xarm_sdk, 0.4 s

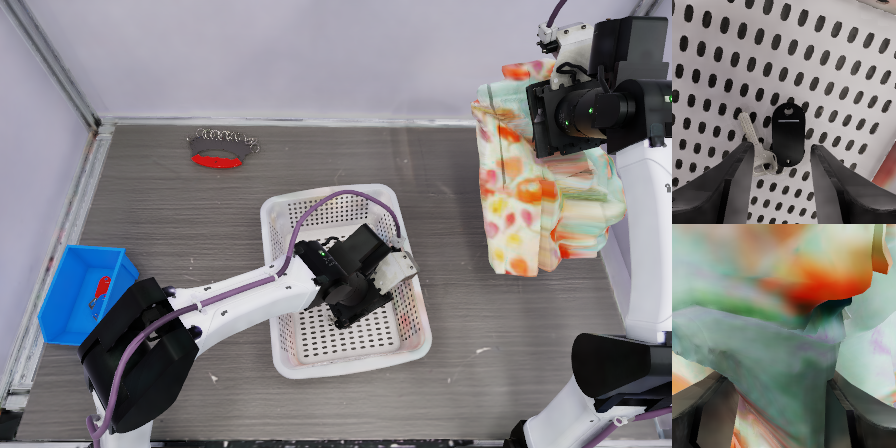R 431 -336 328, 68 -8 -73, 15 -96 24, 43. L 262 -43 50, 17 -37 -91, -89 -45 2, 35. Camera -11 -2 841, 49 -1 -87, 0 -100 1
right.set_servo_cartesian([430.7, -335.6, 328.2, 161.9, -39.8, 20.5])
right.set_gripper_position(414)
left.set_servo_cartesian([262.0, -43.2, 49.5, 178.9, -24.0, -62.8])
left.set_gripper_position(336)

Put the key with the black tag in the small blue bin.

right.set_gripper_position(0)
left.set_servo_cartesian([260.0, -43.2, 38.3, 179.8, -23.1, -62.2])
left.set_gripper_position(340)
